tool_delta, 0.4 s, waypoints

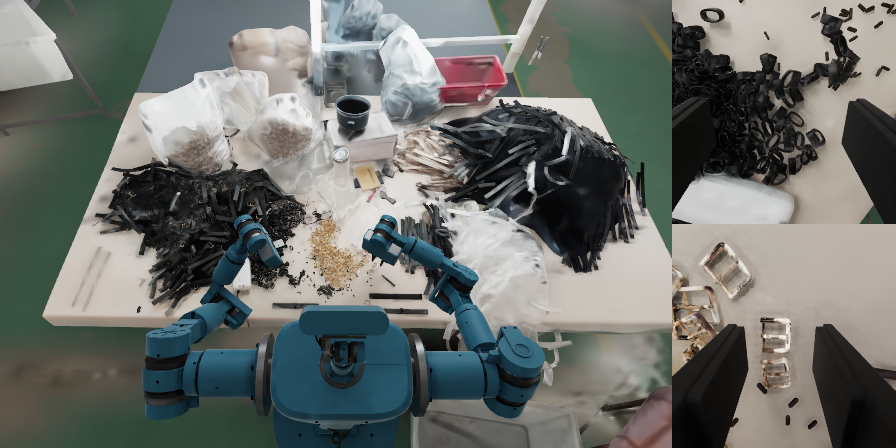R 181 1352 639, 0 100 1, 84 1 -55, 30. L -206 1261 608, 19 98 10, 47 0 -88, 60. Camera 1396, 1 86 51, 100 -1 0

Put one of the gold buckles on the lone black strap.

R492499529499500500499 L500500500500500500499
